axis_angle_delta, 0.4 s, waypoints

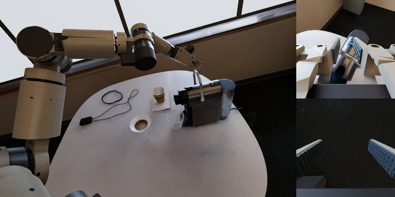R 499 -456 -120, 52 -5 -85, -1 -100 5, 76. L 766 235 339, 65 -28 -71, -39 -92 0, 24. Base. Head 38 45. Camera 251 29 675, 51 57 -64, 57 -78 -25

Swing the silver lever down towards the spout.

right position: 0.0 0.0 0.0
left position: 0.9 -1.2 -1.4; rotation: 0.78 -0.22 -0.59 0.9; gripper: 2.5
base: 0.0 0.0 0.0
head: 0.0 -0.1
